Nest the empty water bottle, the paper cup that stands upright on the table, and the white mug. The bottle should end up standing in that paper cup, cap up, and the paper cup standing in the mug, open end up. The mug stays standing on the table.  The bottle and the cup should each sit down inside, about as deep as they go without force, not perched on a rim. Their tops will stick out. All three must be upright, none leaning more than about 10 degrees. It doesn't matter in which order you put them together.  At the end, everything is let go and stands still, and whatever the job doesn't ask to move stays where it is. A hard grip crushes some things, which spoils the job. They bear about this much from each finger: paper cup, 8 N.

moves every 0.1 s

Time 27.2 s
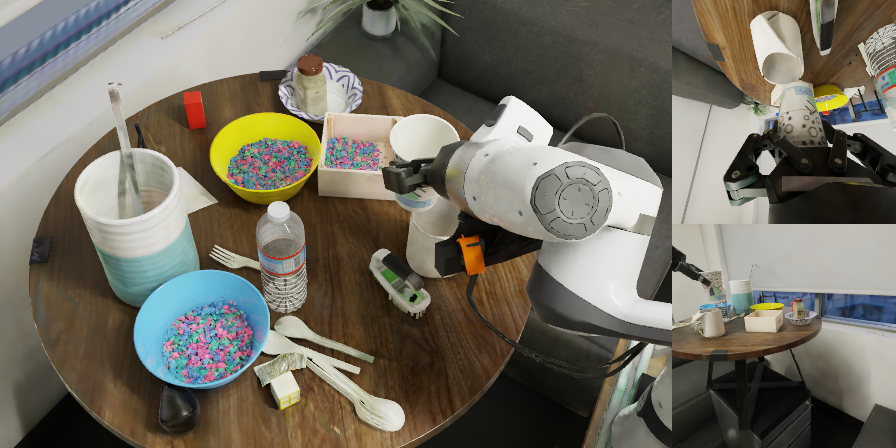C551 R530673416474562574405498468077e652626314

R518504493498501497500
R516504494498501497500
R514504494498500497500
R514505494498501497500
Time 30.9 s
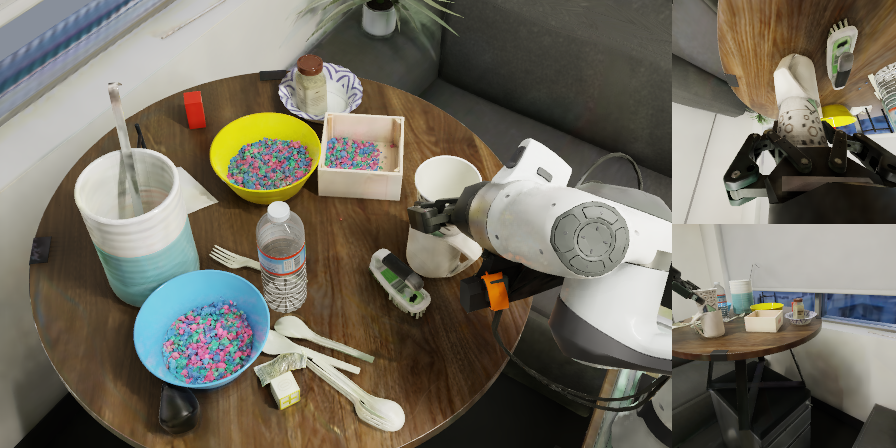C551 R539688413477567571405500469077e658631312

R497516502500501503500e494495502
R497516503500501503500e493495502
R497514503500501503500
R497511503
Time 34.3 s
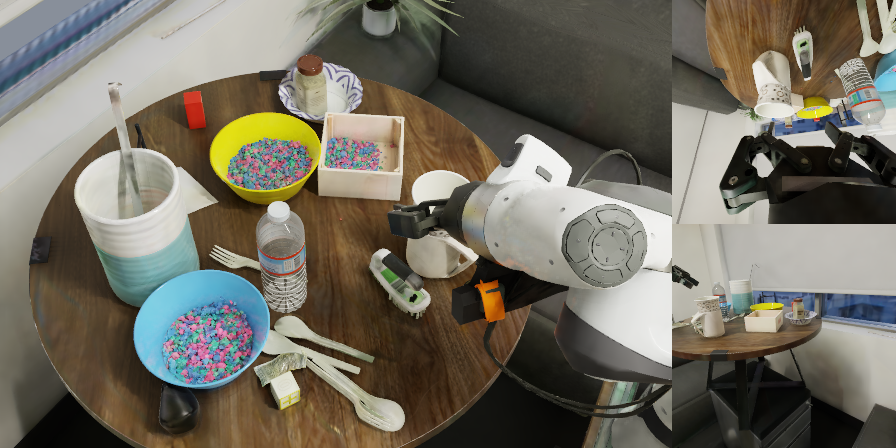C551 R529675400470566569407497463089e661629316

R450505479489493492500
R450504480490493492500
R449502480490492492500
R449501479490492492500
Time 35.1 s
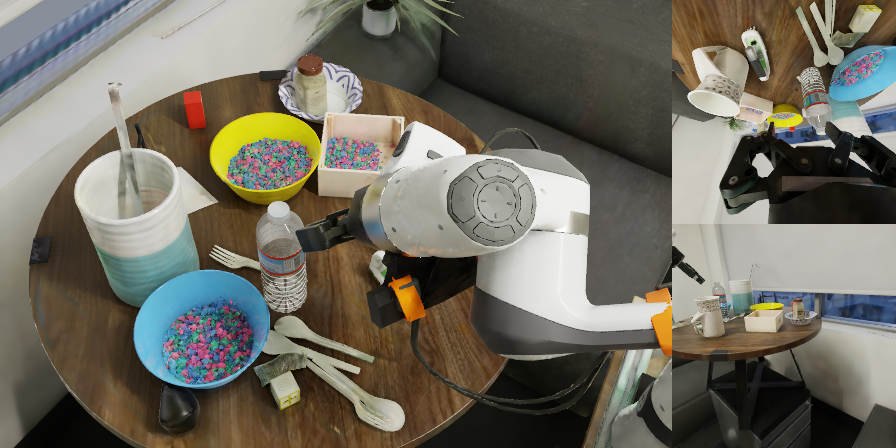C551 R503674392467575557412498452089e641614329

R470501483493495494500
R477501485495495494500
R481502486496496494500
R486502487497496494500
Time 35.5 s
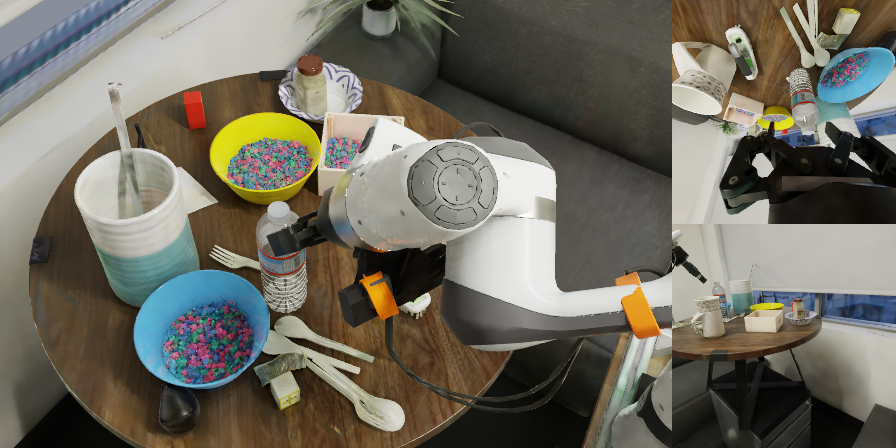C551 R495674389467579552414498449089e634611335

R488501488497496495500
R490500489498496495500
R491500490498497495500
R492501490498497495500
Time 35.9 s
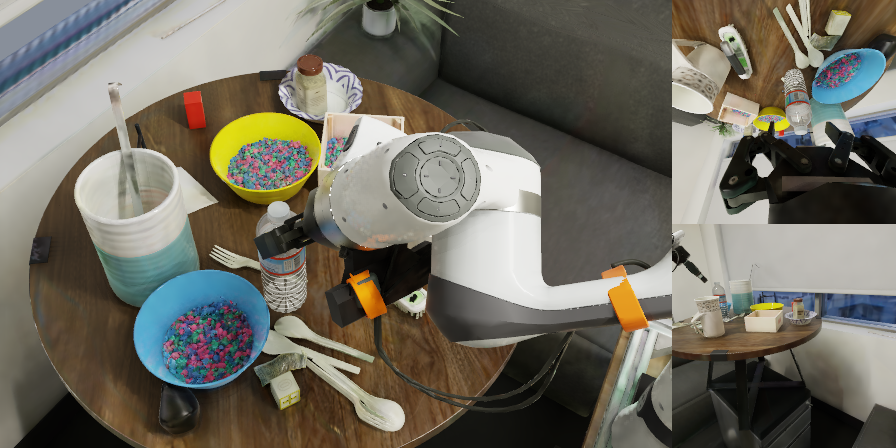C551 R491673388467580550415497448089e631610337

R493501490498497495500
R495501492499497496500
R498501492499498496500
R500502493500498496500
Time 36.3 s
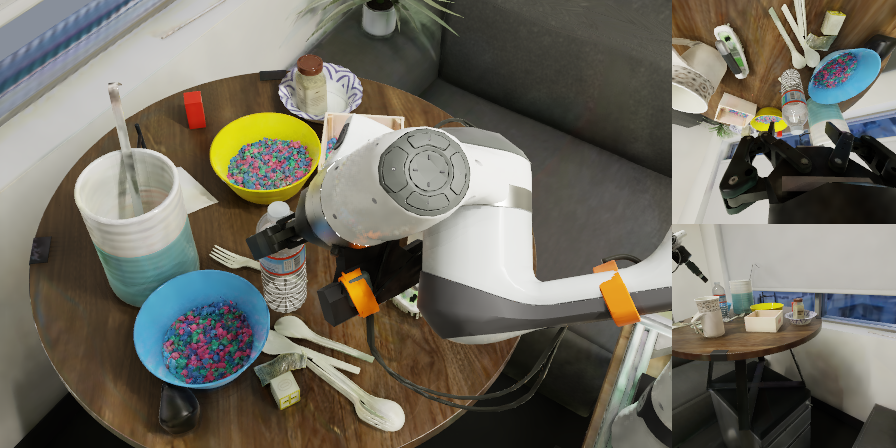C551 R489673388467581549415497447089e629610338

R501502493500498496500
R502502493500498496500
R502501493500498496500
R501501494500498497500
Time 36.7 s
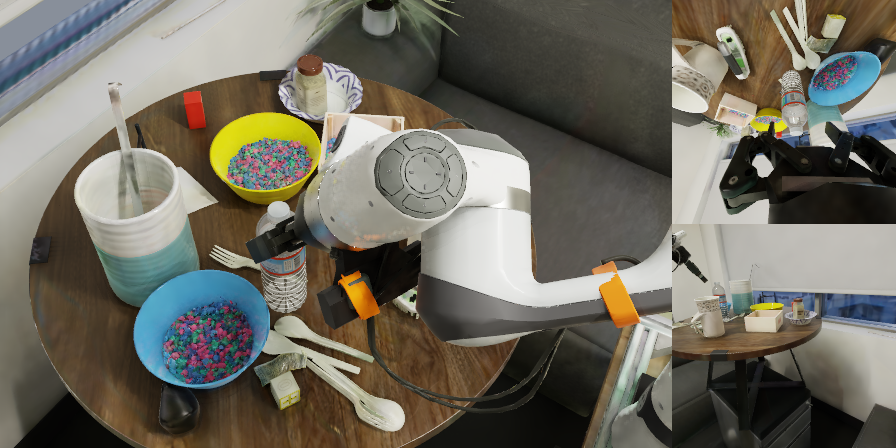C551 R490673387468581549416499446089e629610338

R501500496
R501501498
hold
hold
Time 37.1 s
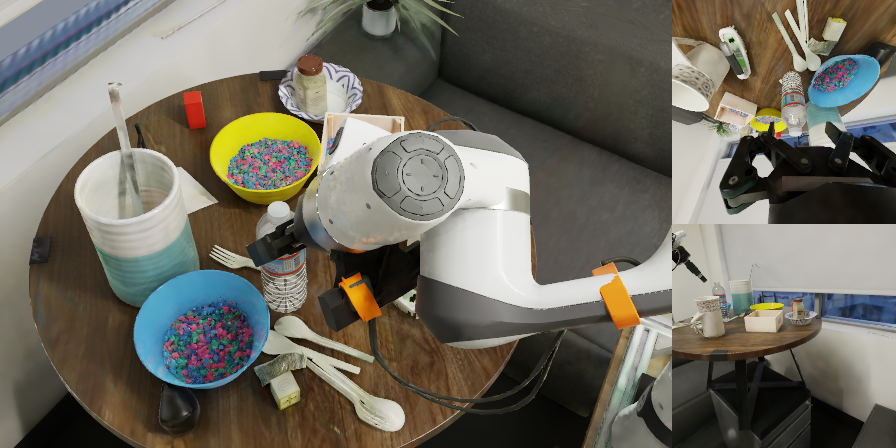C551 R490674386469582549416500445089e629610339

hold
hold
hold
hold
hold
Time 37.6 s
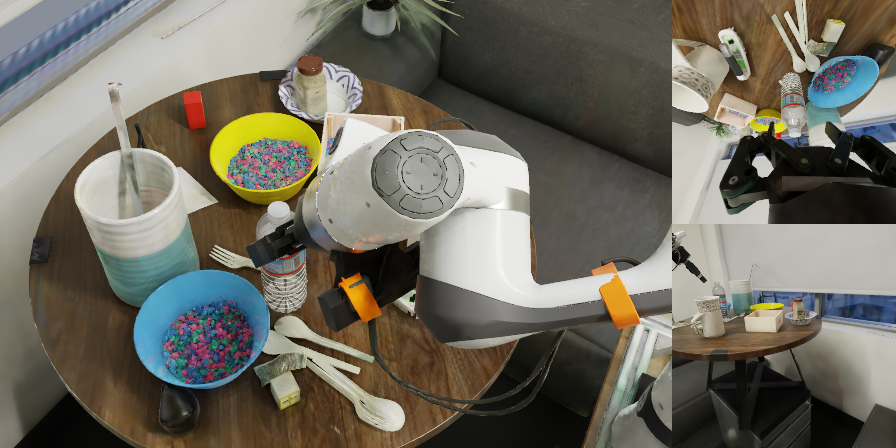C551 R490674386469582548416500445089e628610339

hold
R498509506
R495518512
R491528517
R488533519
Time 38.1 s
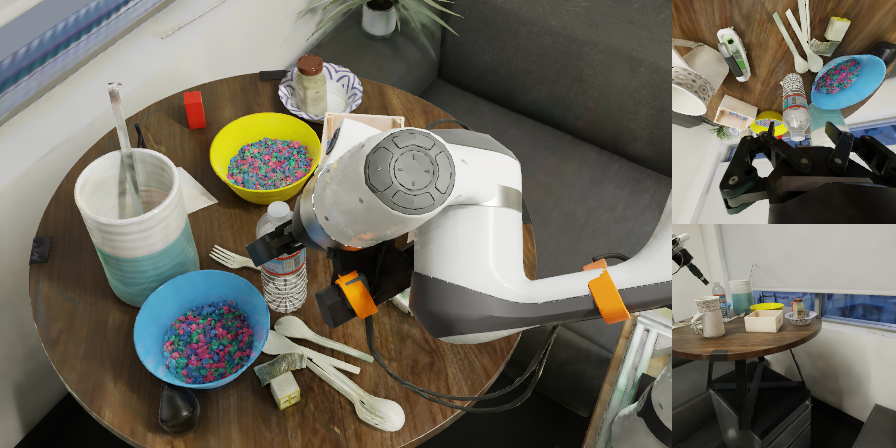C551 R489678389470583547416500446089e627609340

R487532519
R489526514
R489521510
R490517507502501503500
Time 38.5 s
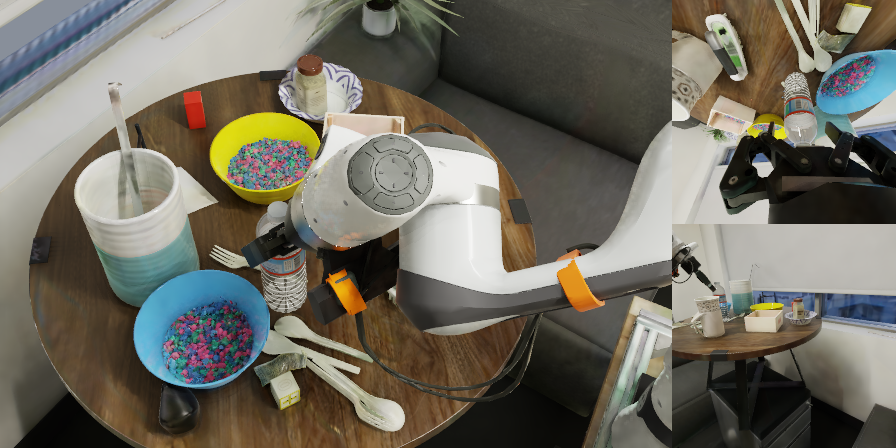C551 R487685393471584546416501445089e622608344

R491515506502501503500
R492513505502501503500
R493511504502500503500
R494510504502500503500
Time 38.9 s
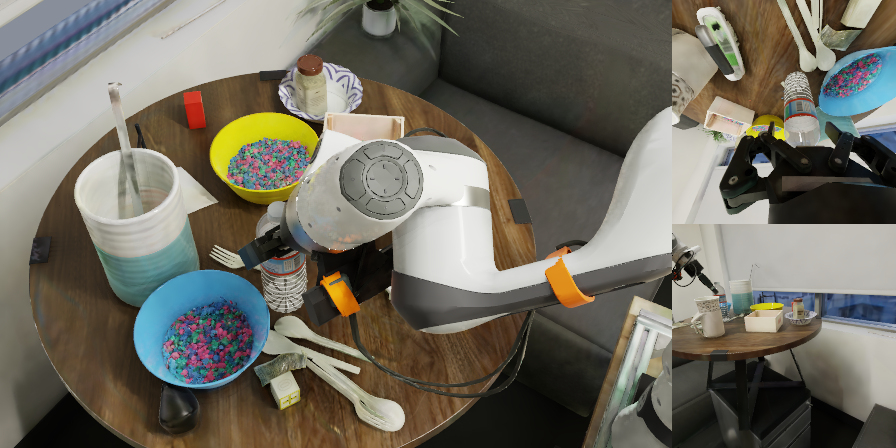C551 R486688395471583547416501445089e620608346

R494511504502500503500
R494511504502501503500
R494511503502501503500
R495509501501501503460
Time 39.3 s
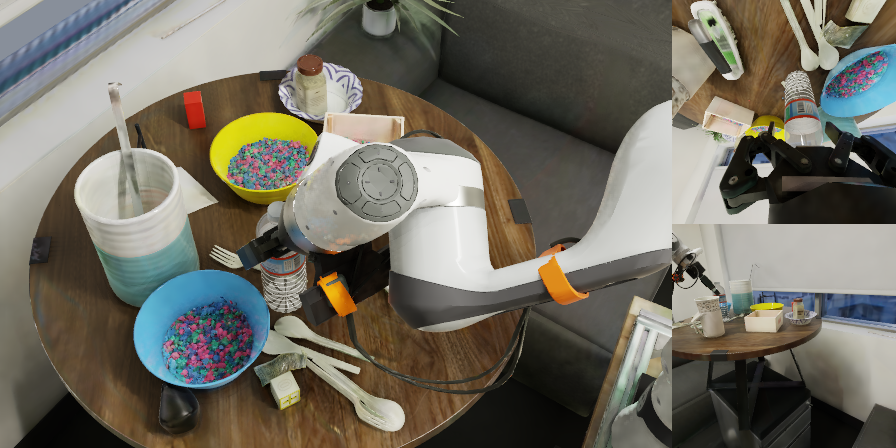C551 R485690396471583547416502445088e618608347

R495506500501500503460
R496504499501500503460
R496503499502500503460
R496503499502500503460
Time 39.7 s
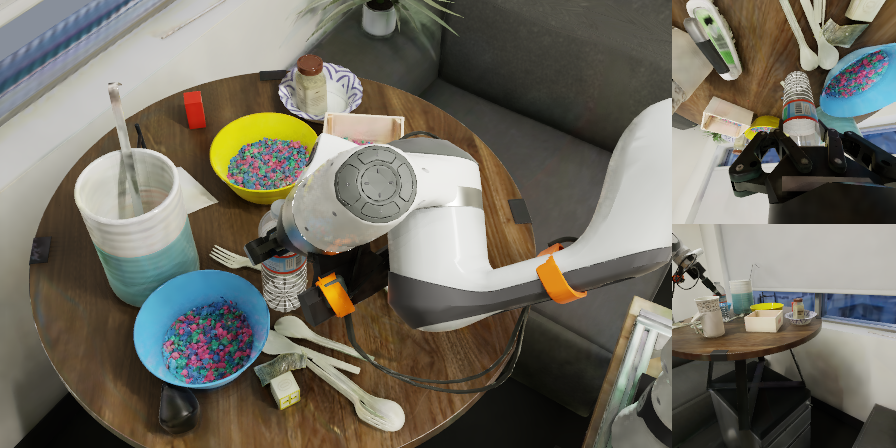C551 R484690397470583547416501445060e618608348

R498504499501500503460
R499504500501500502460
R501504500500500501460
R502504500
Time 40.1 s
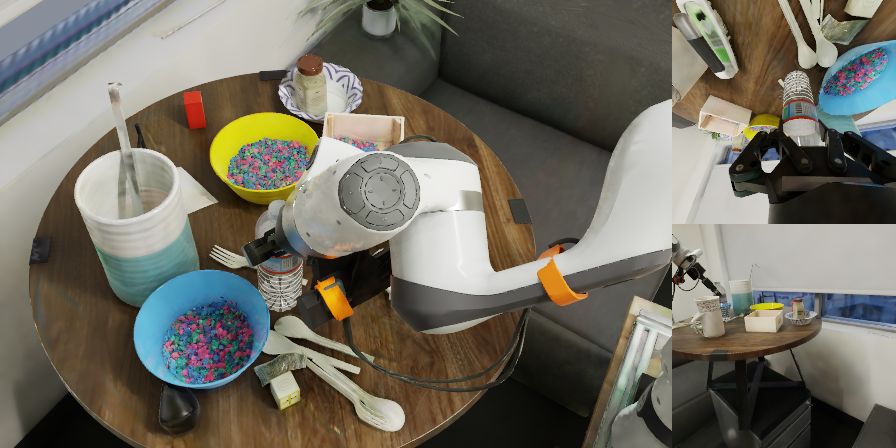C551 R483690397468582548416500445060e618608348

R502504500
R502504499
R502504499
R502504499
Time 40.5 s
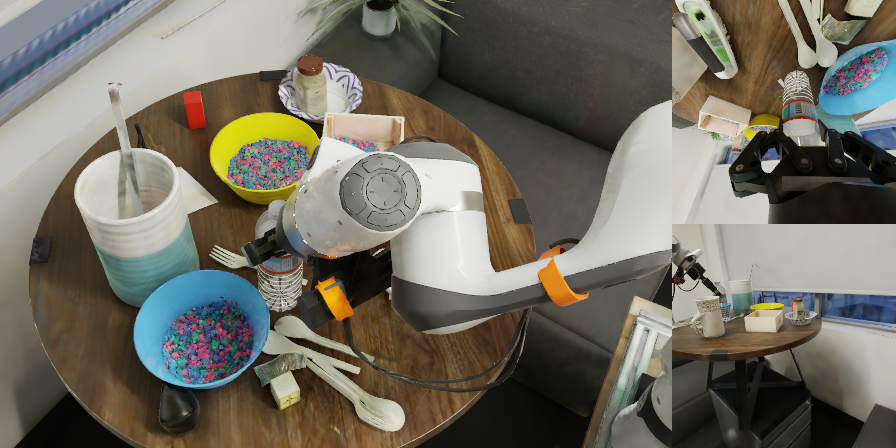C551 R483690397468582548416500445060e618608347

R502504499
R502504499
R502504499
R502504499
R502504499
R502504499
R502504499
R502504499
R502504499
R502504499
R502504499
R502504499
R502491499
R502478499
R506456500
R509433501
R524420505
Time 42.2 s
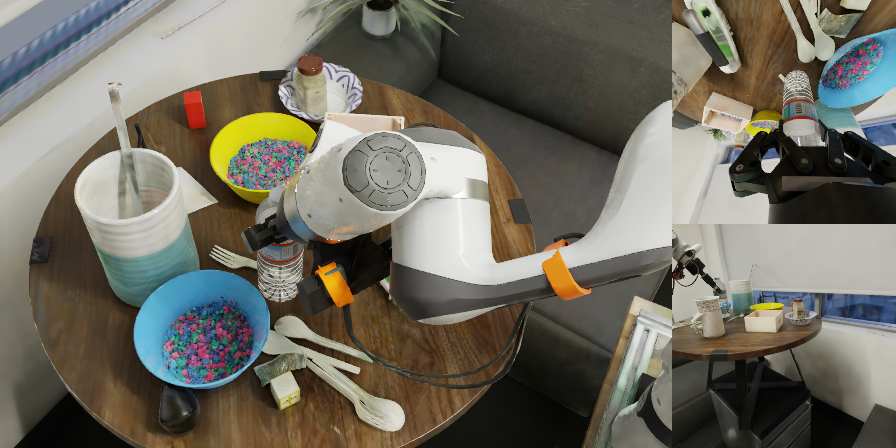C551 R484682398468582548415498447060e621608345

R538417506
R534439502
R542444502500498498490
R548446503500498497490
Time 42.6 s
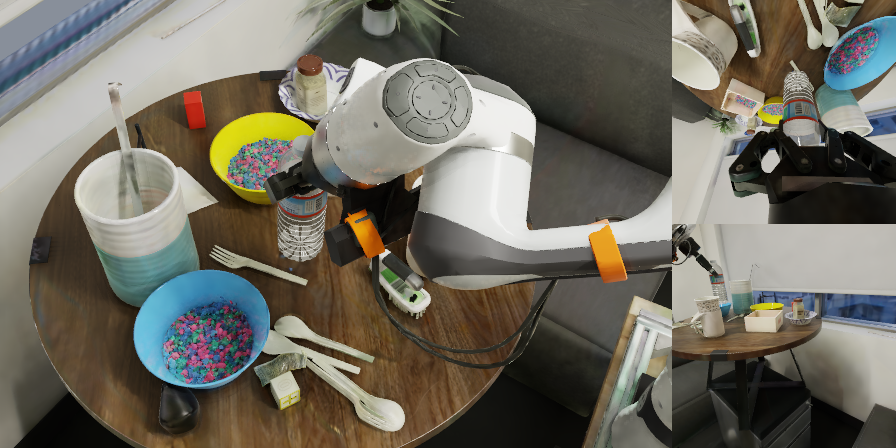C551 R493665402468581550415499448060e630610339

R559446507499497497490
R567445509499497498490
R566456507499496499490
R563466504499496499490
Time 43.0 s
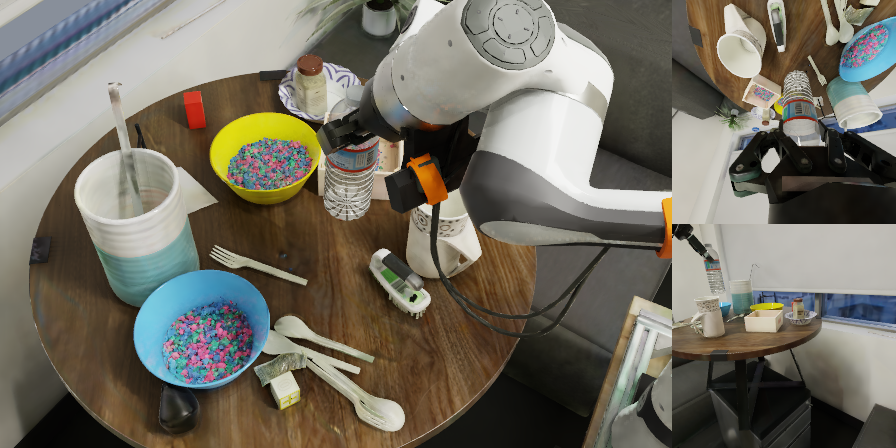C551 R509652408470581551414500449060e641613334

R558476501498496498490
R544484497498496498490
R542488498497496499490
R541491498497495499490
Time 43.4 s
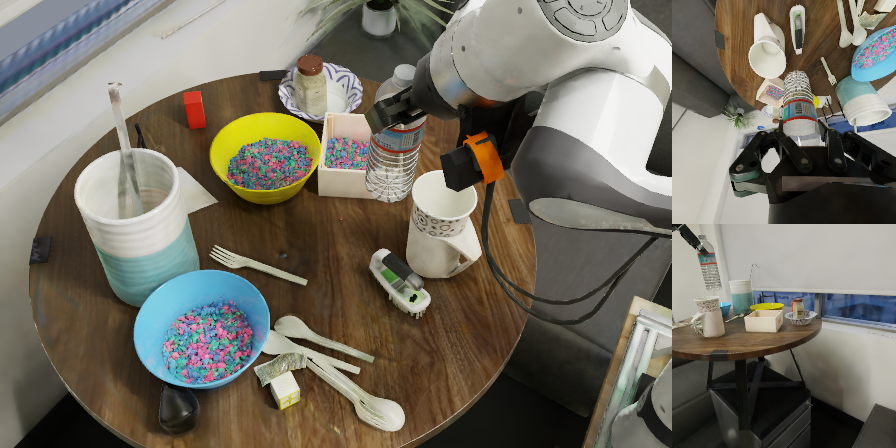C551 R522648411470580551414501449060e650617329

R540493499497495499490
R537493497497495499490
R531493494497495499490
R526493493497495499490
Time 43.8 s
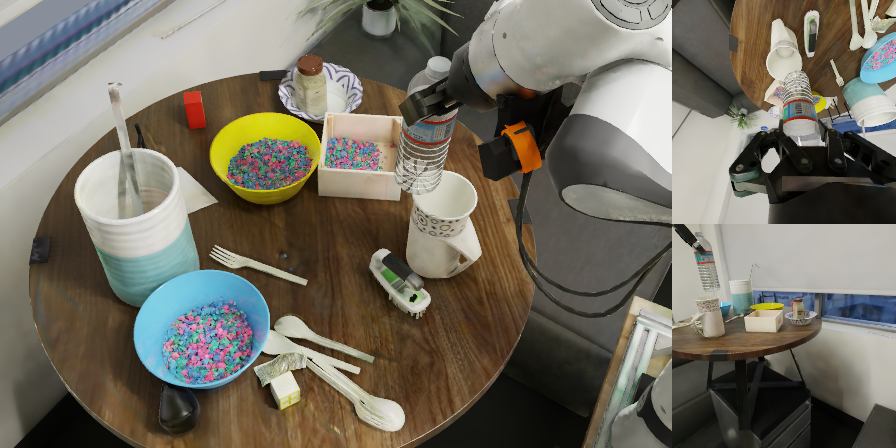C551 R531648414471580552414501450060e655620327

R522493492497495499490
R519494492497495499490
R517494492497495499490
R515494492497494499490
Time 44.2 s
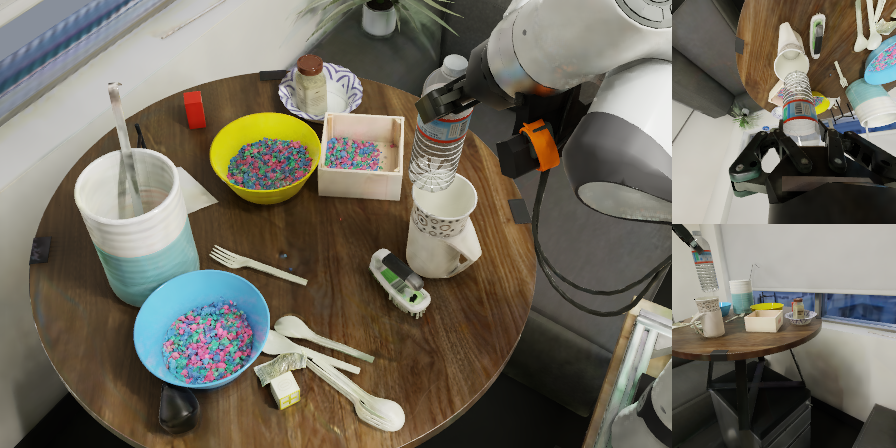C551 R535648415471580552414501450060e658622325

R515493492497494499490
R515493492497495499490
R513493491497495500490
R510493491497495499490
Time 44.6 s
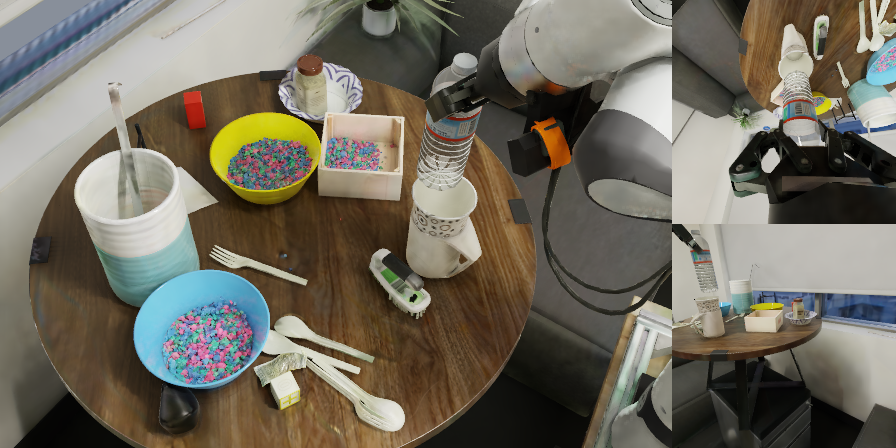C551 R538648415471580552414501450060e660623325

R508493490497495499490
R506493490497494499490
R505493490497494499490
R505493490496495499490
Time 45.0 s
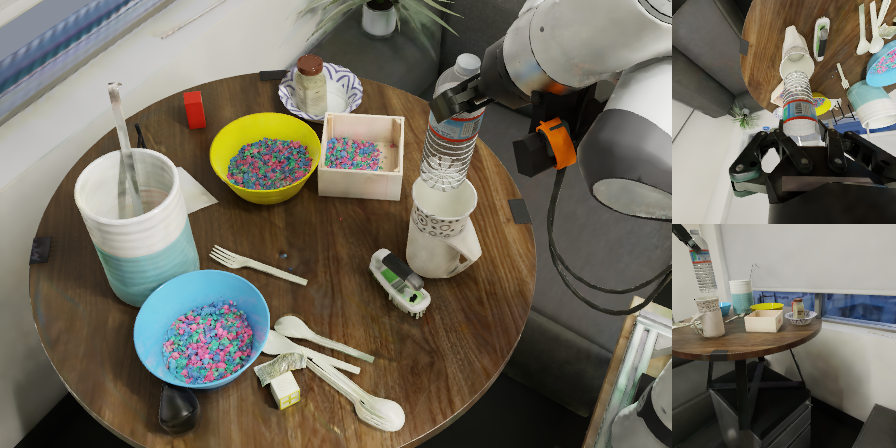C551 R539648415470581551414501448060e661623325

R504493491497496500490
R502493494498497500490
R500495497
R499497499
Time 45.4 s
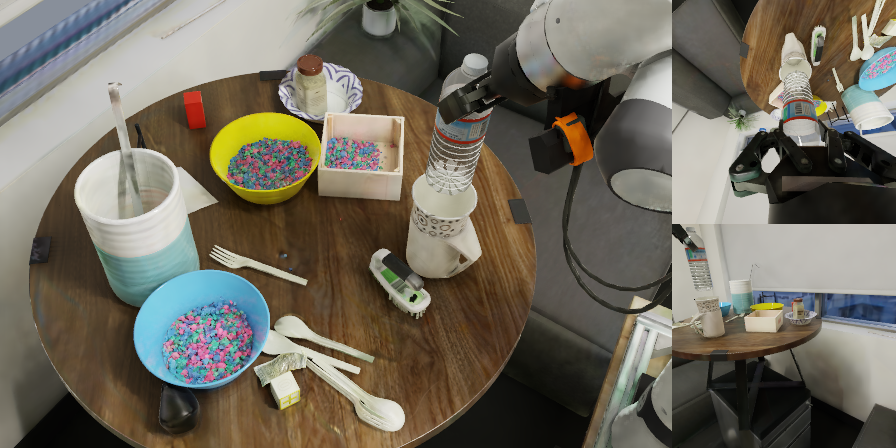C551 R540646413469582548416500446060e663624325

R498499501
R498500502
R498501502
R498501502
R498501502
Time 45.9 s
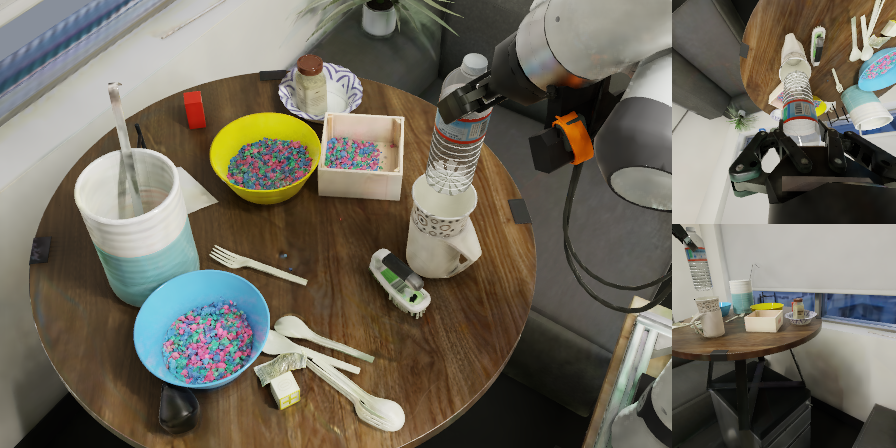C551 R540646413469582548416500445060e663624325

R498500502
hold
hold
hold
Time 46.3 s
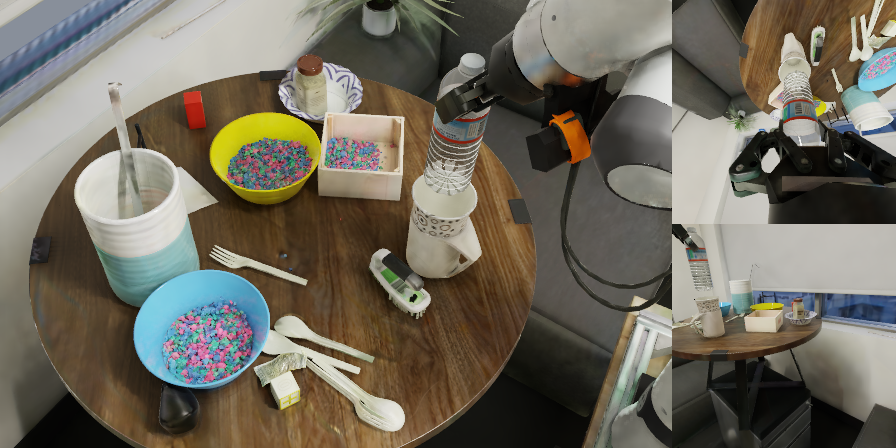C551 R539646413469582548416500445060e662624326

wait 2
R500509500501500499490
R499518500501500497490
R498531499501500496490
R497540499502500497490
R497547500
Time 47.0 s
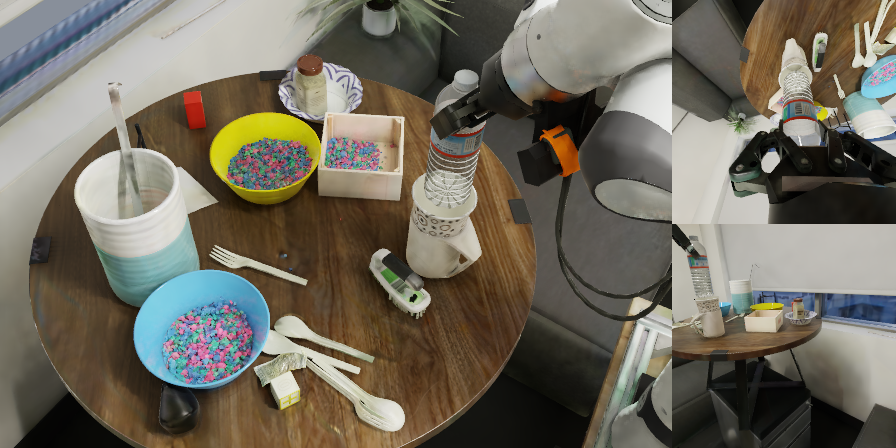C551 R539653412472584547417503445060e661623326

R497550501
R498540501
R499536500502501501490
R499531500503501502490
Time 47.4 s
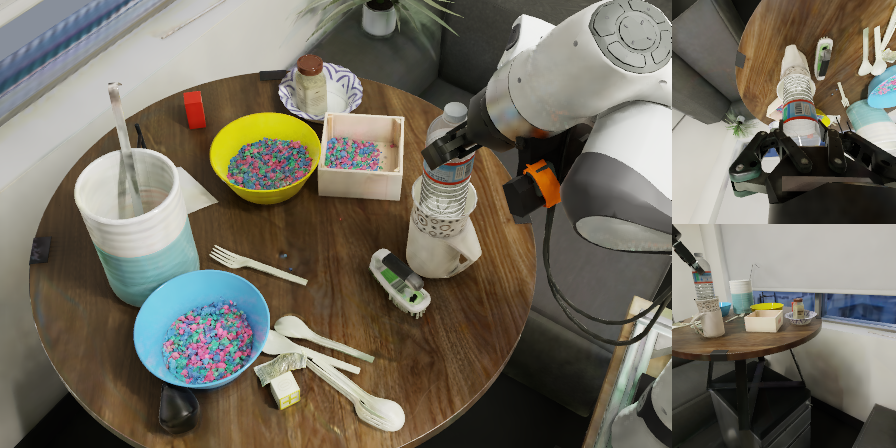C551 R538664413473584546417504444060e661623326

R499529500503501502490
R500524499503501502490
R500521499503501501490
R499517499
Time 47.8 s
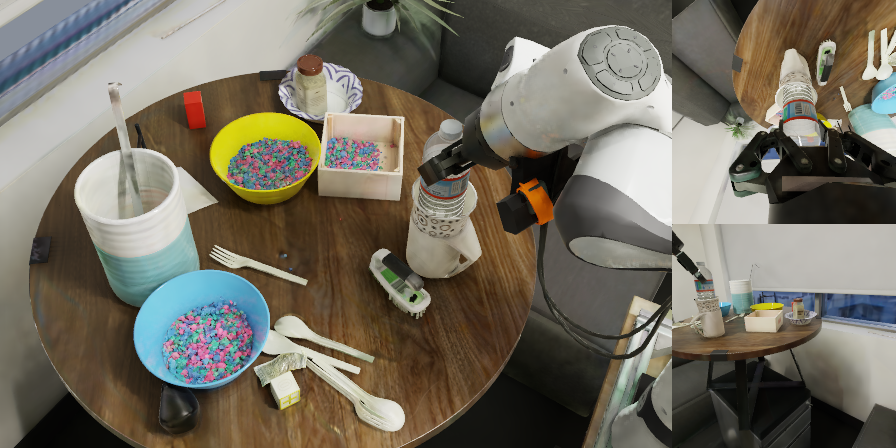C551 R537672412473584547417504444060e661623325

R498516499503501500490
R498513500
R498513501
R497513502503502499490
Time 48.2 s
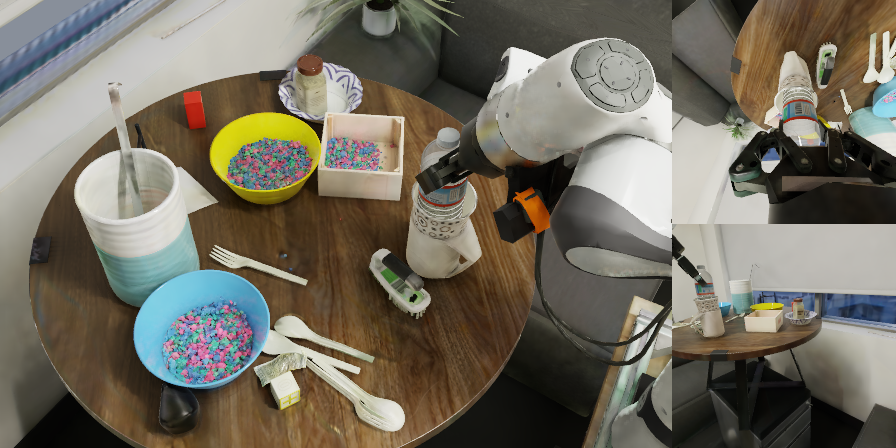C551 R537674412473584547417505444060e660623325

R497514502503502499490
R496514502503502498490
R497512503503501499490
R498509503503501500490
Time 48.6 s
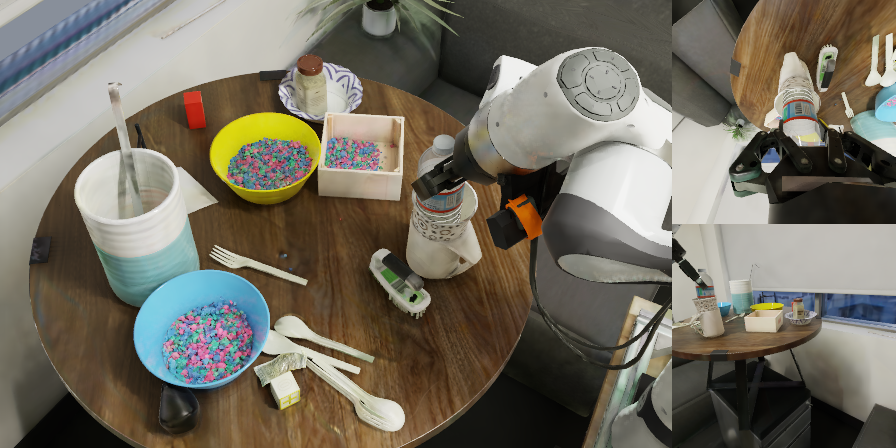C551 R536677412475585547417507444060e659622326

R499506503503501501490
R500505503503501501490
R500504503503501501490
R500504503503501501490
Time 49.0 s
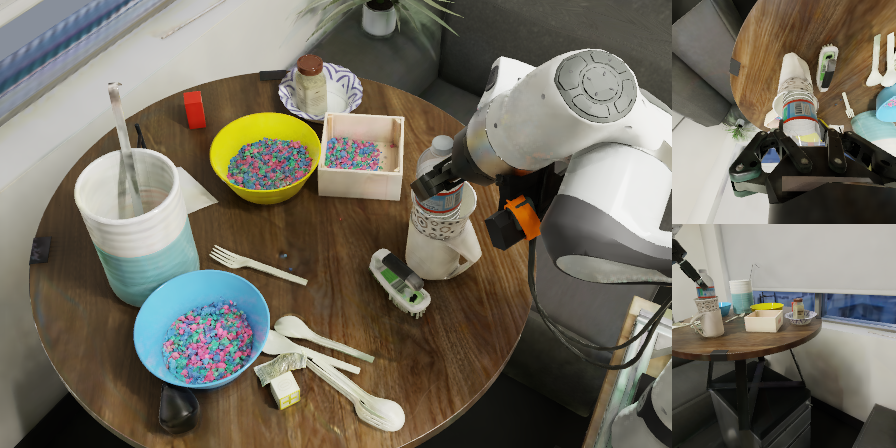C551 R536677412475585547417507444060e659622326

R500504502503501501490
R500503501
hold
hold
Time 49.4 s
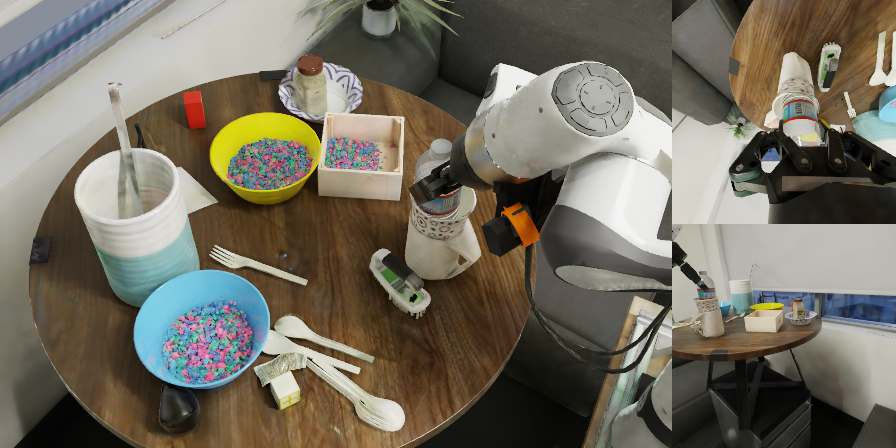C551 R536679412475584549417507445060e658622326

R501498500
R502498500
R502498500
R501498500
hold
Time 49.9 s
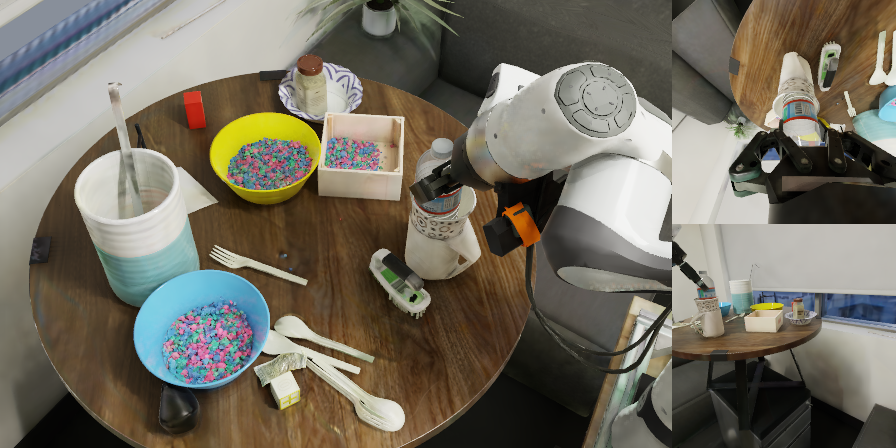C551 R536678412475583549417507445060e659622325

hold
hold
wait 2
R501501500500500499529
R501501500500500499529
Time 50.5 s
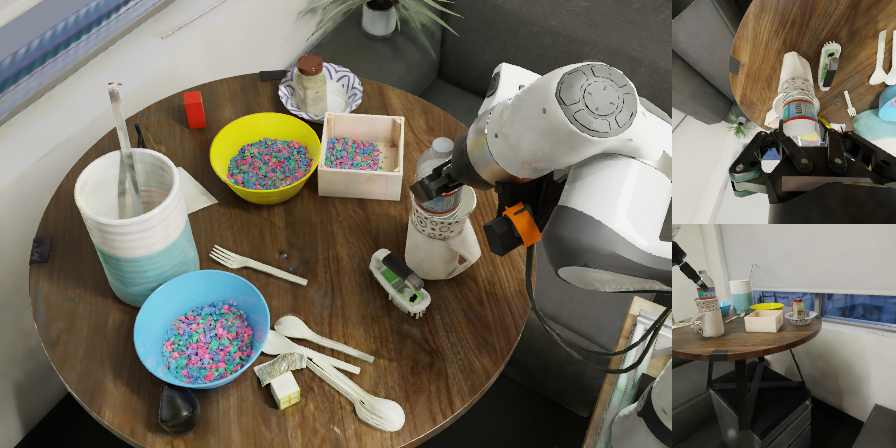C551 R536678412475583549417507445063e659622325

R501501500500500499529
R500501500499500499522
R500501500499500499513
hold
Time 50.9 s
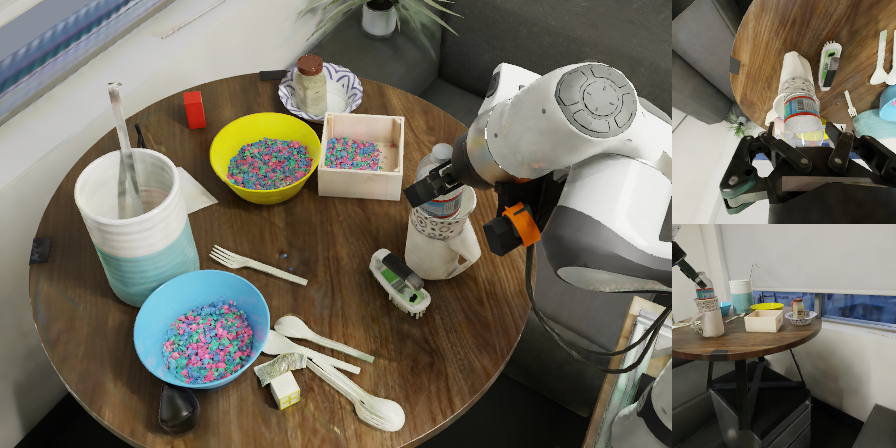C551 R536678412475583550417507445089e659622325

hold
hold
hold
hold
hold
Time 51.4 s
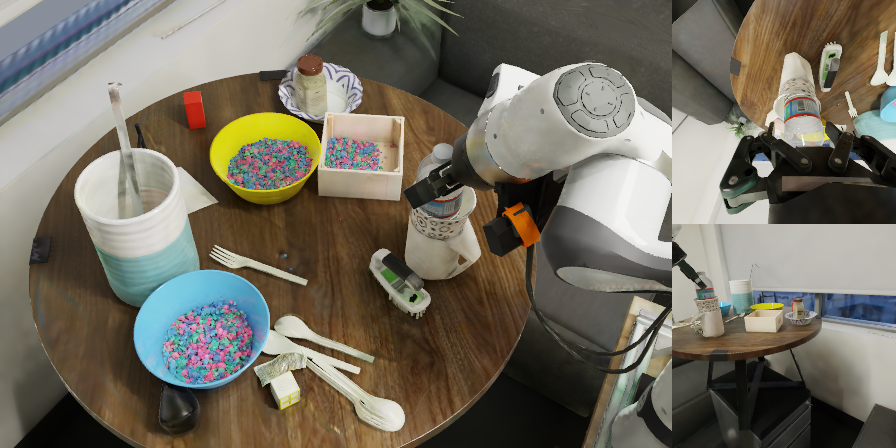C551 R536679412476584549417508445089e659622325

hold
R499498500
R501489496
R502481493
R505467488
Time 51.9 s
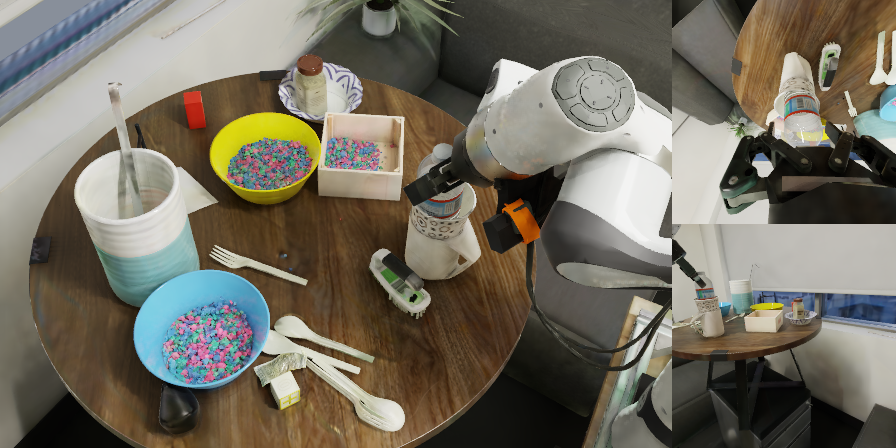C551 R536676412477584549416508446089e659622325

R508456482
R511448478
R512445474
R510453476499498502500
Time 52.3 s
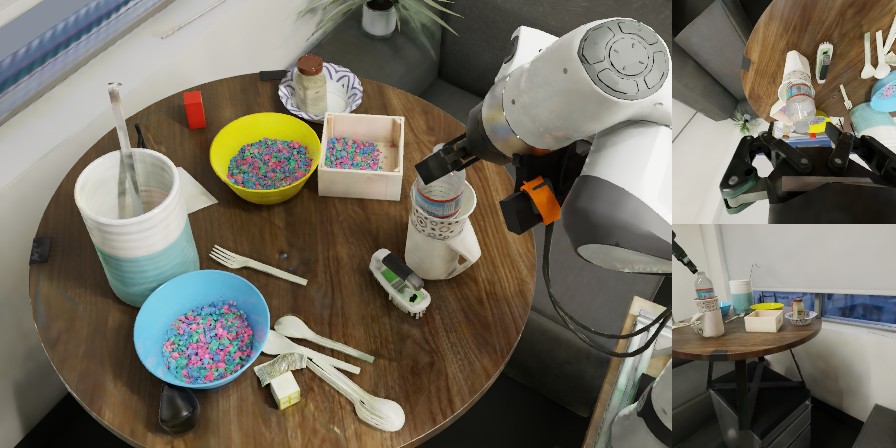C551 R539661408478583551416510447089e661624324

R508463478498498502500
R505479484498497502500
R502491489497497501500
R501499492497497501500
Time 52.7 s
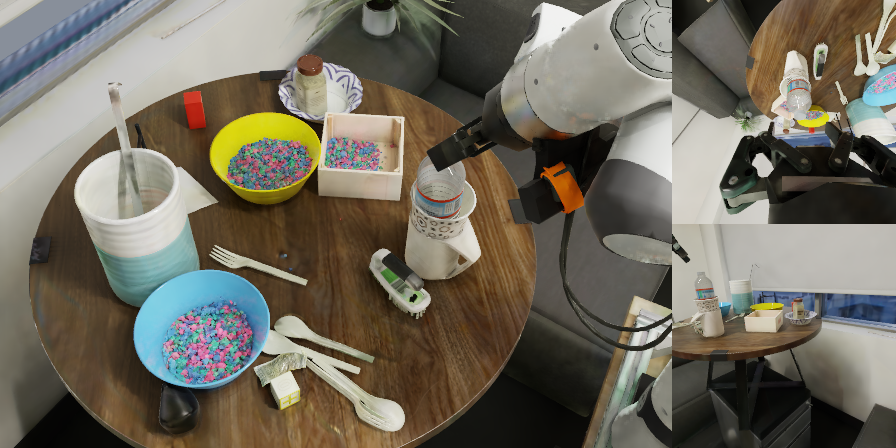C551 R541653405477583552416510447089e663626323

R500502493497497501500
R499502493497497501500
R499502493497498501500
R500501494498498501500
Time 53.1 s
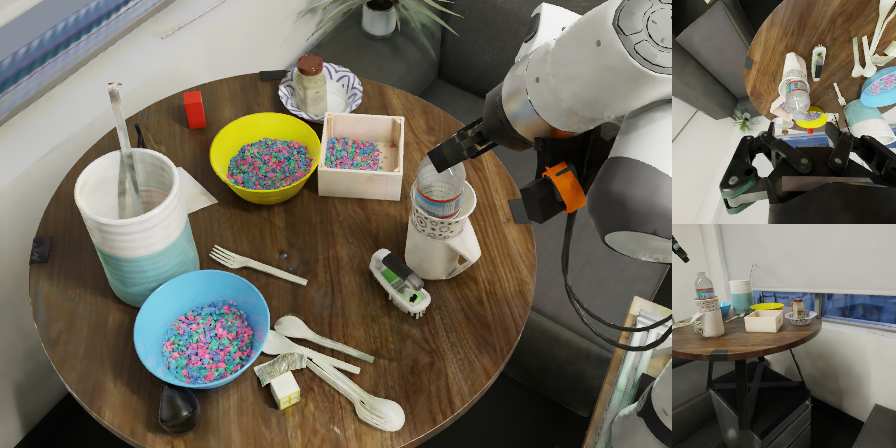C551 R540654404477583550416509446089e663626323

R500501496
R501500498
hold
hold
